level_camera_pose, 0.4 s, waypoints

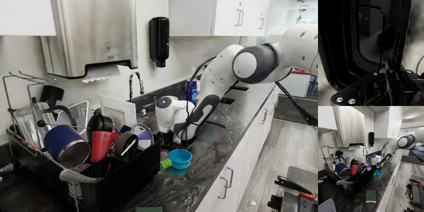R 56 565 967, 10 86 49, -49 48 -73, 8. Camera 455, 0 34 94, 100 0 0
R514641492510586549451548427008

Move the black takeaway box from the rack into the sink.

R513643491508586550451547427000
